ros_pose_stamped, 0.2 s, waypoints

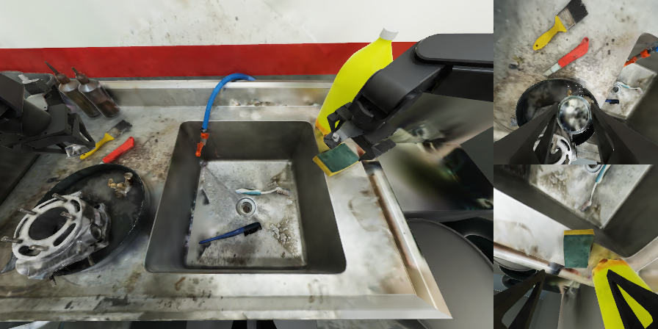R 490 -244 409, 8 -11 -99, 88 47 2, 96. L 456 417 447, 17 4 -99, 34 -94 2, 52. Base. Camera 219 23 765, 50 0 -86, 0 -100 0
right_pose: {position: {x: 0.4902, y: -0.2445, z: 0.4088}, orientation: {x: 0.512, y: 0.857, z: -0.027, w: 0.061}}
right_gripper: {position: 0.0956}
left_pose: {position: {x: 0.4560, y: 0.4167, z: 0.4468}, orientation: {x: -0.981, y: -0.173, z: -0.085, w: 0.003}}
left_gripper: {position: 0.0519}
base: {forward: 0.0000, left: 0.0000, turn_left: 0.000}

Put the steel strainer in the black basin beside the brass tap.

right_pose: {position: {x: 0.4905, y: -0.2443, z: 0.4087}, orientation: {x: 0.510, y: 0.858, z: -0.026, w: 0.063}}
right_gripper: {position: 0.0963}
left_pose: {position: {x: 0.4217, y: 0.4797, z: 0.3596}, orientation: {x: -0.970, y: -0.237, z: -0.045, w: 0.022}}
left_gripper: {position: 0.0105}
base: {forward: 0.0000, left: 0.0000, turn_left: 0.003}
